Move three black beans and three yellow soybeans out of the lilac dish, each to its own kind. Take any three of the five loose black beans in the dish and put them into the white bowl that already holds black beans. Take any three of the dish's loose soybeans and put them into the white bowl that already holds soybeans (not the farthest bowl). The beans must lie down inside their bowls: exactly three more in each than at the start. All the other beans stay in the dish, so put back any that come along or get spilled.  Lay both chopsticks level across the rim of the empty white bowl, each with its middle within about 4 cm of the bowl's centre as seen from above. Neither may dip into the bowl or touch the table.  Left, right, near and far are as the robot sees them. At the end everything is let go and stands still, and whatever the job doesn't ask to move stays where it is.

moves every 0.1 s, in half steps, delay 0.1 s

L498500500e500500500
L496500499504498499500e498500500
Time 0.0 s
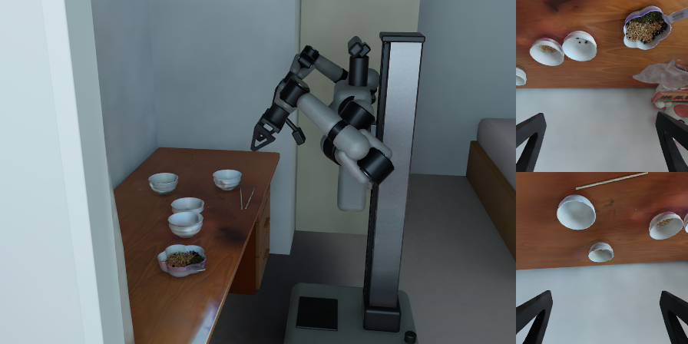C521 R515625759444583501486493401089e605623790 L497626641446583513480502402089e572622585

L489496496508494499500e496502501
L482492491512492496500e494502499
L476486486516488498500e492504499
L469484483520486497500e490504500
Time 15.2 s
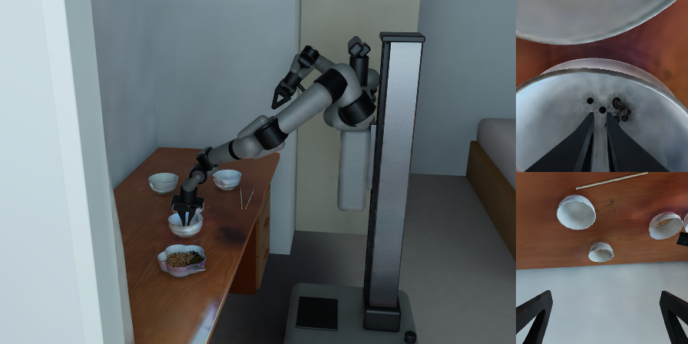C521 R515625759444583501486493401089e605623790 L438709676489599499599511498010e508614636

hold
hold
L500472498
L500444498
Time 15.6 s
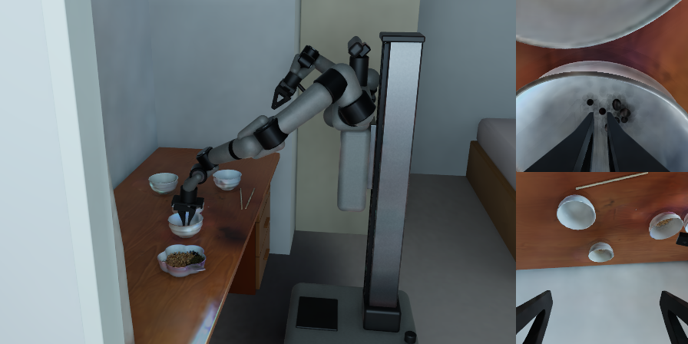C521 R515625759444583501486493401089e605623790 L439709676489599500599511497010e508613635

L499418480500504500500
L496408460498508498500
L497442415493518497500
L500476393491530495500
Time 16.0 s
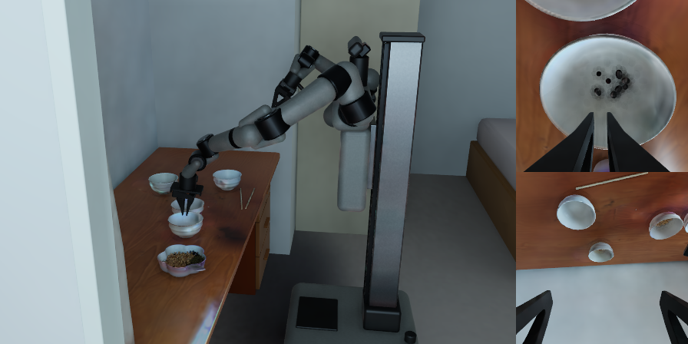C521 R515625759444583501486493401089e605623790 L438695673488599500599512491010e509605629

L503498374489534496500
L504502372489534496500
L500498372489534496500
L500496370487534496500
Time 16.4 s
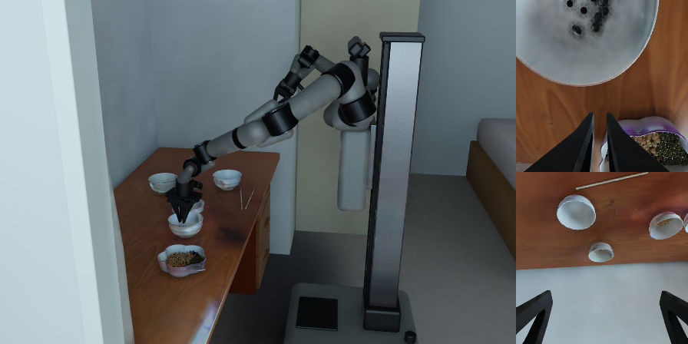C521 R515625759444583501486493401089e605623790 L438695653490599498593509465010e514600619

L500496372488534498500
L501498376490534498500
L498498381491532497500
L500502385491530497500
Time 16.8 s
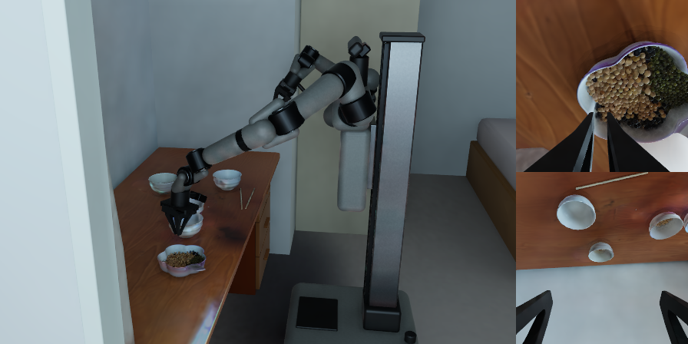C521 R515625759444583501486493401089e605623790 L437694629490599494581505441010e517598614

L504520408493526497500
L505532428493520497500
L505542467498510498500
L504546501
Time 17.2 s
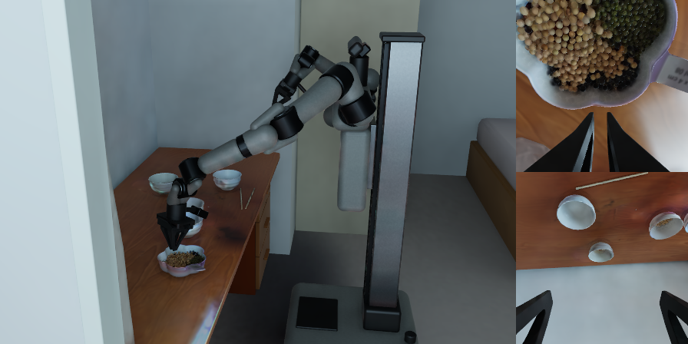C521 R515625759444583501486493401089e605623790 L437697610489599490571500429010e516601614

L502534512
L501522508
L500512500
L500510498
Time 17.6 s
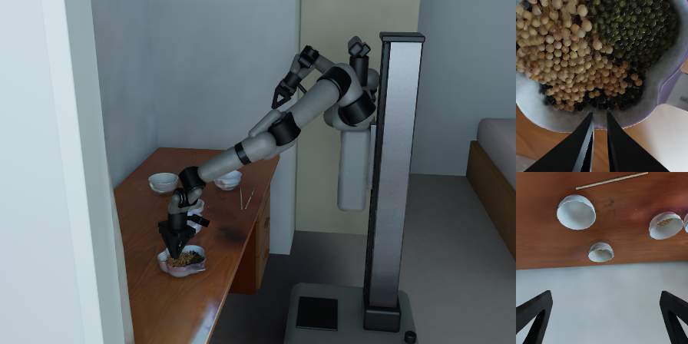C521 R515625759444583501486493401089e605623790 L437703611490599491570501428010e515606616

L502506502
L503504504
hold
hold
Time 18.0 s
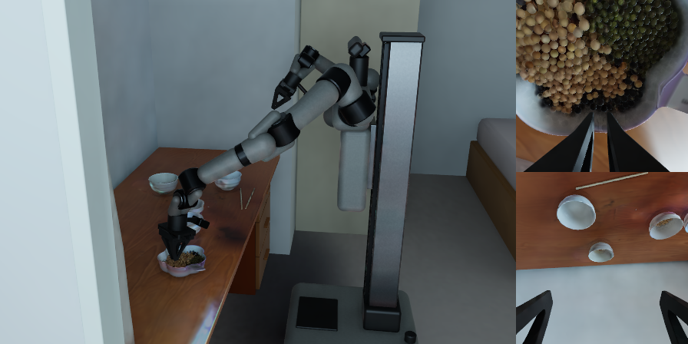C521 R515625759444583501486493401089e605623790 L437704611490599491570501428010e514607617

L500508502
L500516502
L502516502
L502514502
L500510500
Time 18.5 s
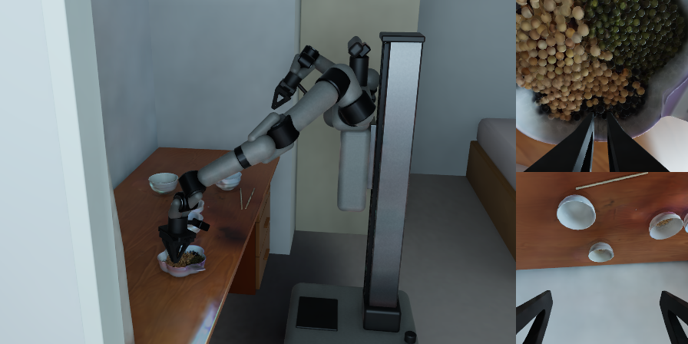C521 R515625759444583501486493401089e605623790 L437706611490599491570501428010e514608617

L500510500
L502514502
L502514502
L502512502
